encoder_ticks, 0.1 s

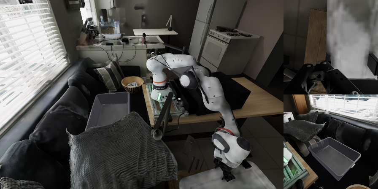R joints 119 73 -5 -73 6 145 104, -297 631 142, 1 0 -100, -14 99 0, 64. Camera 253 974 1078, -8 -80 -59, -99 10 0
3401,2883,1995,1220,2120,3696,3233,64

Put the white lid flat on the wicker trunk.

3391,2901,1999,1236,2128,3701,3235,24
